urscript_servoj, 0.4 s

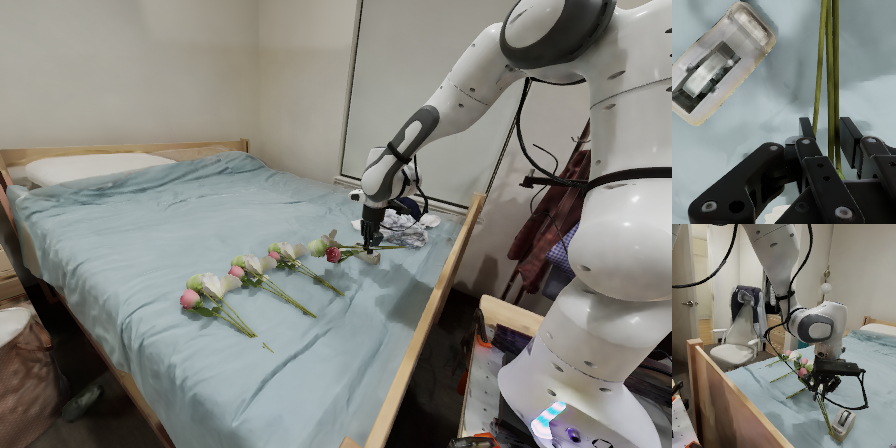R joints -31 25 5 -126 -6 150 -72, 496 -234 106, -2 -1 -100, -79 61 1, 25. Camera 192 477 537, 48 -77 -42, -82 -57 10
servoj([-0.5377, 0.4301, 0.0943, -2.2052, -0.1112, 2.6108, -1.2483])
rq_move(182)

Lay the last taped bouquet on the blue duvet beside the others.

servoj([-0.3851, 0.6291, 0.0087, -1.8147, 0.0478, 2.3961, -0.6072])
rq_move(254)
